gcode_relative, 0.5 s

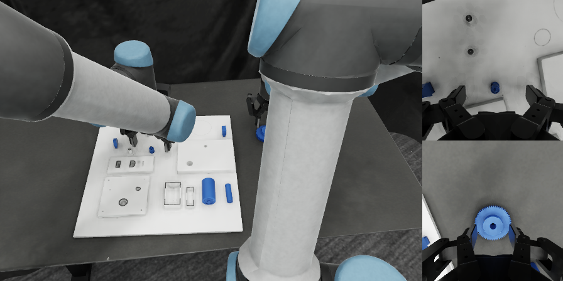R 529 -259 50, 0 0 -100, -36 -93 0, 46. L 507 70 31, 0 0 -100, -35 -94 1, 85. Camera -130 2 726, 67 -10 -74, -15 -99 0

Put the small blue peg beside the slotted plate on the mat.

T1 G91 G1 X0.0 Y0.0 Z0.0 A0.0 B0.0 C0.0 S45.7
T2 G91 G1 X-0.6 Y0.0 Z-0.7 A0.0 B0.0 C0.0 S43.5
